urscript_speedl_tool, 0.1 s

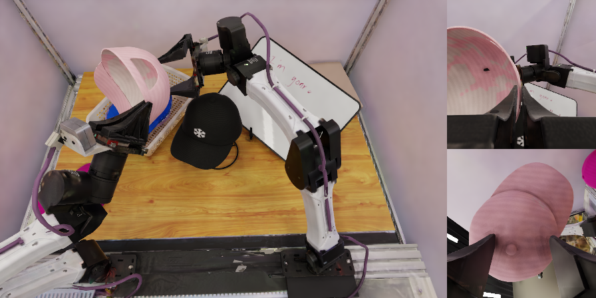R -147 486 474, -99 12 -6, 14 93 -35, 72. L -162 423 333, 37 -50 78, 84 -17 -51, 3. Camera 847, -1 87 49, 100 1 0

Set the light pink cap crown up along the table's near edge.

speedl(in_tool([-0.025, 0.004, 0.027, 0.00, 0.03, 0.01]), a=5) # right
rq_move(44) # right
speedl(in_tool([0.006, 0.001, 0.000, 0.01, 0.00, -0.05]), a=5) # left
rq_move(255) # left
